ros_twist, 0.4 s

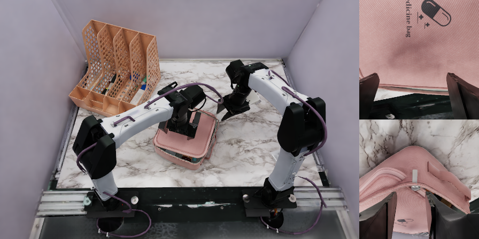R 329 -149 119, -2 7 -100, -91 -41 -1, 35. L 234 44 135, 22 -7 -97, -31 -95 -1, 88. Camera -114 44 854, 49 -1 -87, -1 -100 0

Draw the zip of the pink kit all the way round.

right_twist: {linear: {x: -0.003, y: 0.008, z: 0.001}, angular: {x: -0.01, y: 0.01, z: 0.01}}
right_gripper: {position: 0.036}
left_twist: {linear: {x: -0.002, y: 0.001, z: 0.000}, angular: {x: 0.00, y: 0.00, z: 0.00}}
left_gripper: {position: 0.089}
